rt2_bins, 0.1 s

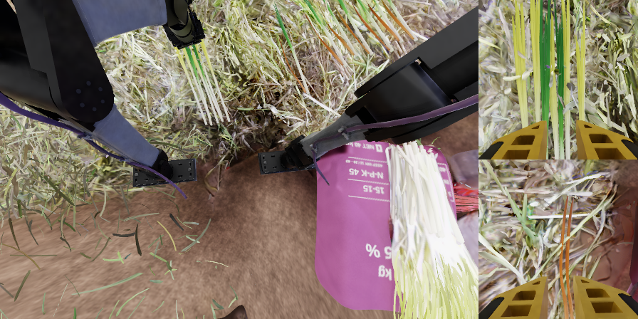R 160 -559 174, 21 -52 -83, -93 -38 0, 15. L 421 90 220, 59 3 -80, 22 -97 12, 18. Camera -83 -2 655, 19 -7 -98, -10 -99 5

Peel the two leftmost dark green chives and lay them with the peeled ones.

0 128 128 127 128 128 128 210 128 128 128 128 129 128 202
